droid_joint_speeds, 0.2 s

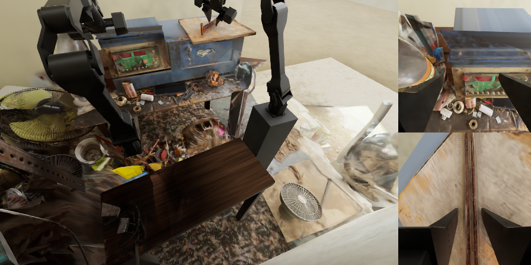R joints 25 115 130 -80 17 71, 430 -170 335, 48 -10 -87, -69 -66 -30, 35. L joints 0 70 73 -44 1 0, 354 308 357, 76 -1 -64, 0 -100 1, 86. Camera -417 186 592, 62 -20 -76, -32 -95 -1

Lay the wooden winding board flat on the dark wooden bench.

[0.00, 0.02, 0.04, -0.02, 0.01, 0.00, 0.58, 0.00, 0.00, 0.00, 0.00, 0.00, 0.00, 0.00]
